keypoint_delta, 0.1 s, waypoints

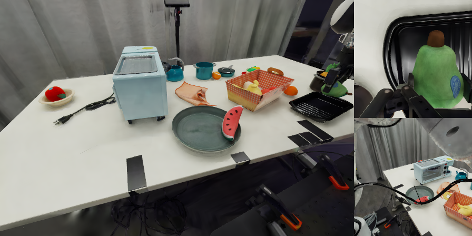R 655 302 562, 3 100 -2, -93 2 -37, 63. Camera 387, -2 62 79, 100 3 0

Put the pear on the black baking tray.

R498499500460501487535498515
